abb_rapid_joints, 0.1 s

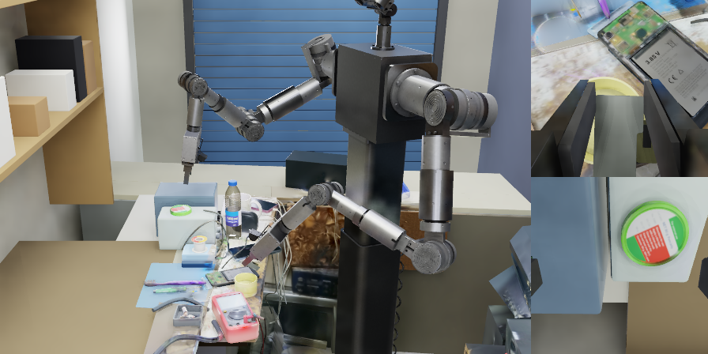R joints 156 -92 -104 -65 9 123 -146, 570 -223 227, 14 -6 -99, 34 94 -1, 80. L joints -98 -73 143 -118 -4 68 -19, 495 174 100, 51 -42 -75, -64 -77 -1, 23. Camera 990 1676 927, -32 -88 -34, -94 34 0
T_ROB_R: MoveAbsJ [156.2,-92.3,-104.0,-64.9,8.8,122.6,-146.3], vmax, fine, tool0;
T_ROB_R: g_MoveTo 79.5;
T_ROB_L: MoveAbsJ [-98.2,-72.5,143.4,-117.7,-4.2,68.3,-19.3], vmax, fine, tool0;
T_ROB_L: g_MoveTo 22.9;

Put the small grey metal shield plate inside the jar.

T_ROB_R: g_MoveTo 80.0;
T_ROB_L: MoveAbsJ [-91.4,-70.3,140.2,-117.0,-0.1,54.5,-17.4], vmax, fine, tool0;
T_ROB_L: g_MoveTo 19.8;
